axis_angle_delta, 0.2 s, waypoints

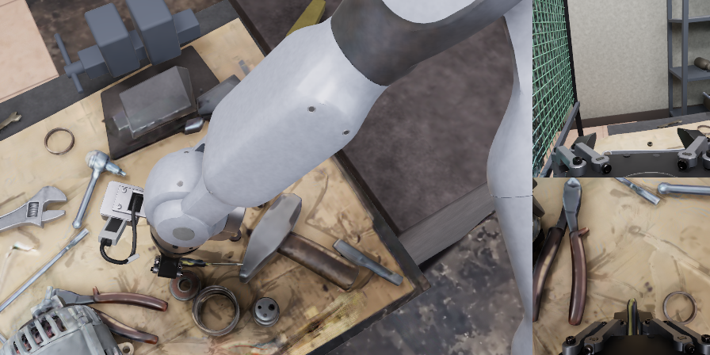R 431 -32 27, 18 18 -97, 71 -71 0, 11. L 421 320 250, 93 -27 -24, -28 -96 -2, 90. Camera 170 -22 846, 31 -24 -92, -61 -79 0

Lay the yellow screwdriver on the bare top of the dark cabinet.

right position: 0.3 0.2 2.1; rotation: 0.20 -0.96 -0.18 0.3; gripper: 0.0
